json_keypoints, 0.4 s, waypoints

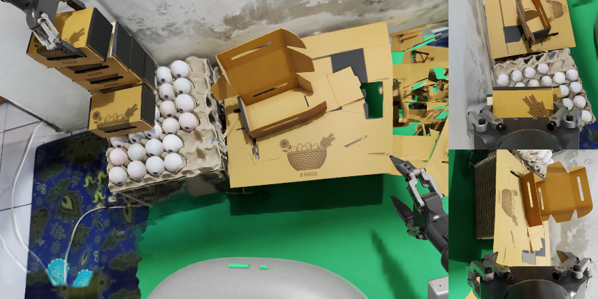R 364 -257 274, 74 46 -48, 52 6 85, 97. L 601 317 469, 1 -27 -96, -100 -2 0, 87. Camera 161 -203 1006, 32 33 -89, 10 -94 -32
{"right": {"points": [274.5, -313.0, 332.1, 333.7, -260.6, 224.6, 393.9, -253.9, 324.3]}, "left": {"points": [599.6, 349.5, 584.3, 547.1, 315.4, 468.7, 654.4, 318.1, 469.0]}}

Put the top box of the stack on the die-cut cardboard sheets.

{"left": {"points": [554.8, 216.6, 603.4, 505.4, 181.1, 487.6, 609.5, 186.2, 488.5]}}
